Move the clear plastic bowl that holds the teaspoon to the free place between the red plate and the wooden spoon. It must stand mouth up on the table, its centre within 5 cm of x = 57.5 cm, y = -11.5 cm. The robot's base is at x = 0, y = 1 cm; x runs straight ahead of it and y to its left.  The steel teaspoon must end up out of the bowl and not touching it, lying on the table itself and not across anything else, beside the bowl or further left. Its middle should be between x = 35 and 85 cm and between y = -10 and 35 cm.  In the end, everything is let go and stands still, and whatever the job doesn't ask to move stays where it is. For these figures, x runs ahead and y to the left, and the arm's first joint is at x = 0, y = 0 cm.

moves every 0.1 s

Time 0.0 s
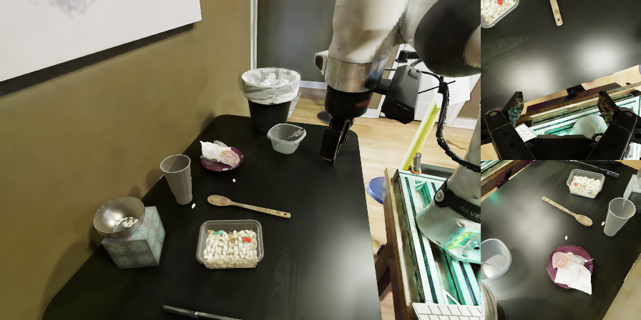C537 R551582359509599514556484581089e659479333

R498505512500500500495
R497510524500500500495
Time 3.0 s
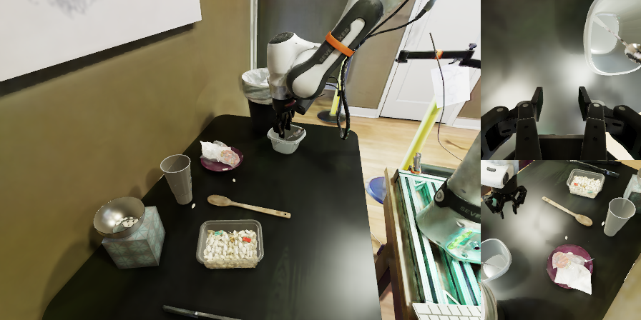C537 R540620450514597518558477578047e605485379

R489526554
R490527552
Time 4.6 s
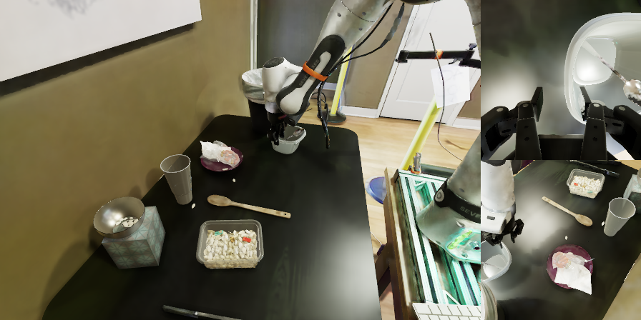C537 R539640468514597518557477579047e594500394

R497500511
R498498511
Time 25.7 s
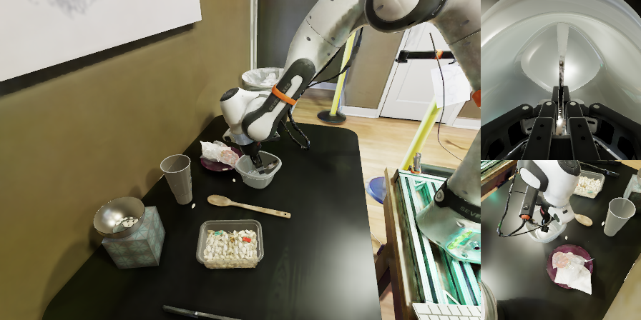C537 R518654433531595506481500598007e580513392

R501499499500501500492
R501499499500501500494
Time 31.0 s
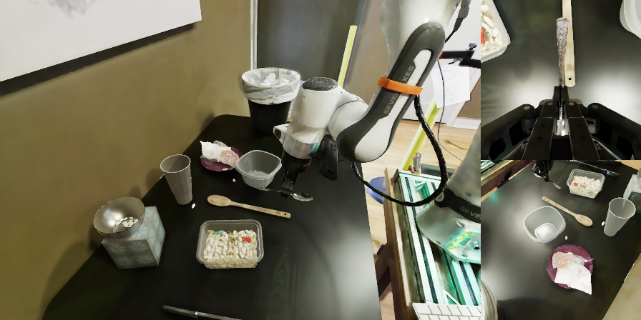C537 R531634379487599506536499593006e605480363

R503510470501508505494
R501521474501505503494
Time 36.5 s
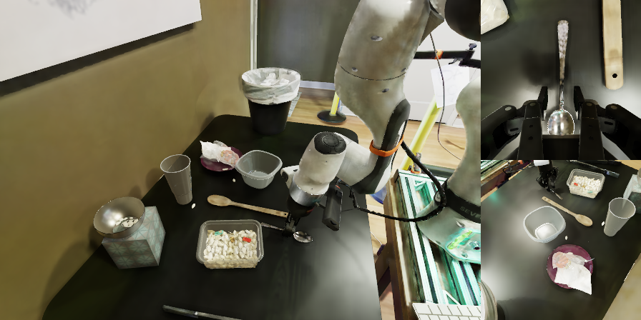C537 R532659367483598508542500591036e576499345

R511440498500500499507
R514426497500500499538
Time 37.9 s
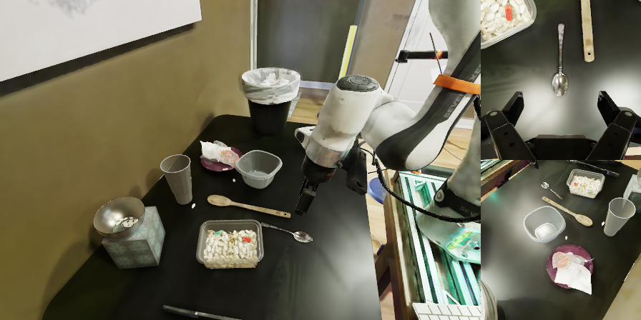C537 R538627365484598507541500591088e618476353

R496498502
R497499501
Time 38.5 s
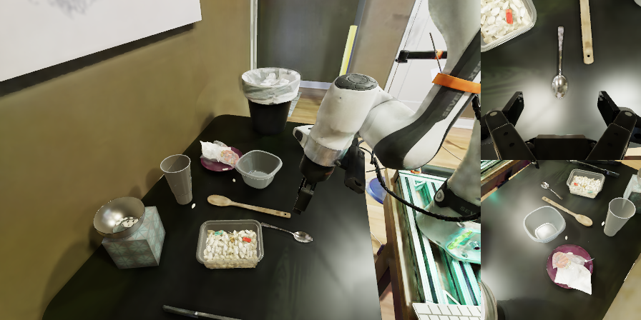C537 R537627365484598508541500591088e618476353

hold
hold
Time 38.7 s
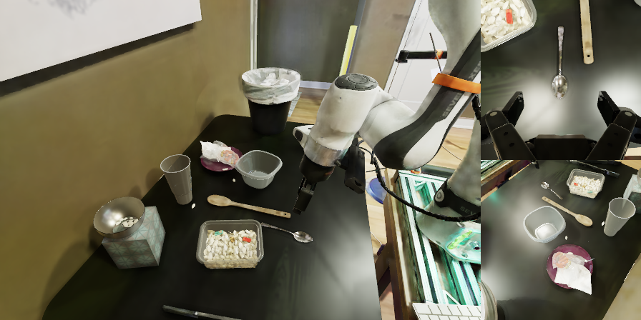C537 R537627365484598508541500591088e618476353

hold
hold
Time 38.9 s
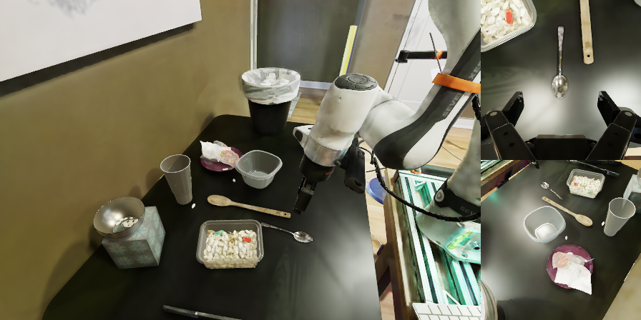C537 R537627365484598508541500591088e618476353

hold
hold
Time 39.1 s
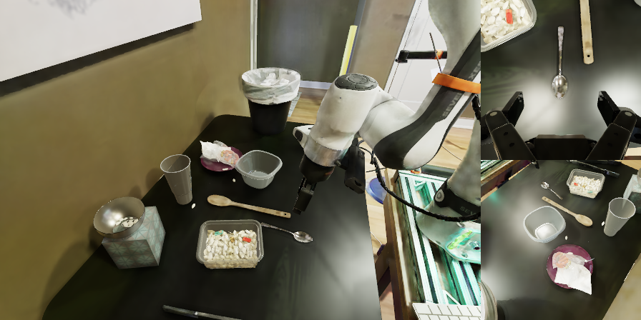C537 R537627365484598508541500591088e618476353

hold
hold
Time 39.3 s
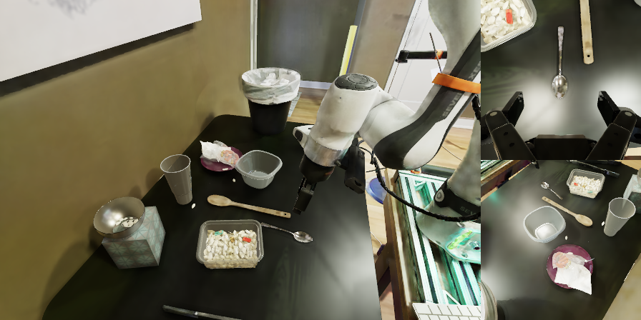C537 R537627365484598508541500591088e618476353

done
